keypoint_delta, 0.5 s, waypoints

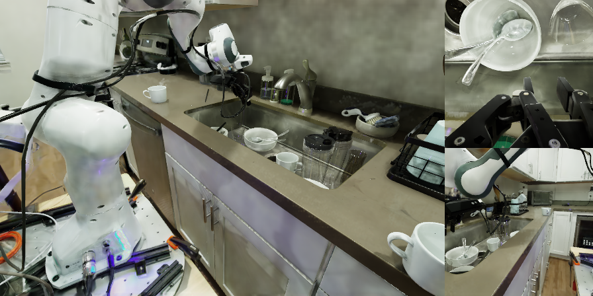R 112 317 990, 38 91 14, -55 10 83, 33. Camera 349, 0 50 87, 100 0 0

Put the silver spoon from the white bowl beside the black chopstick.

R580566483509487448556486474
